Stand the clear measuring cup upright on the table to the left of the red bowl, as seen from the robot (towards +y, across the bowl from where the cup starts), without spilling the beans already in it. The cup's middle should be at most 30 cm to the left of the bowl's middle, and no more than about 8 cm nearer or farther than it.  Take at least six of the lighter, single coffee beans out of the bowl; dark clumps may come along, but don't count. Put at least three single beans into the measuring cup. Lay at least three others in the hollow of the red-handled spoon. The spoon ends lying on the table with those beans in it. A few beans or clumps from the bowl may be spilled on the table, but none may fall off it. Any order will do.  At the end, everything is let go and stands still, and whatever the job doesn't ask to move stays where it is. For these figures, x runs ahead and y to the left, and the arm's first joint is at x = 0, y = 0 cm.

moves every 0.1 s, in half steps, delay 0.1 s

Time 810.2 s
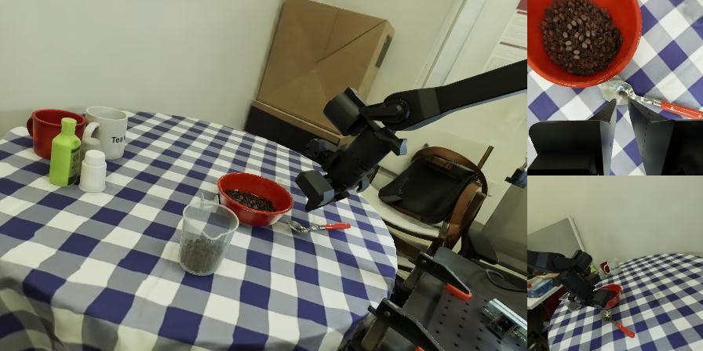C523 R546574391477594525570498571014

R502496500
hold
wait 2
R486500502500500502500
R440494507505496507500
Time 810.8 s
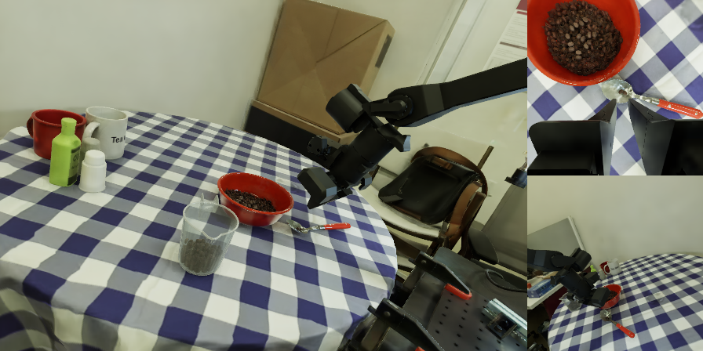C523 R546573390477594525570498571014

R393492505510492510500
R365488497513490514500
R374492490512490512500
R413494489508494509500
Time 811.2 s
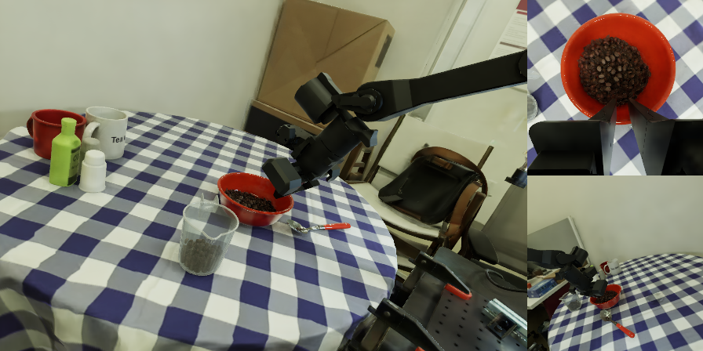C523 R528572391470591529566498575014

R463496496503498506500
R494500501
hold
hold
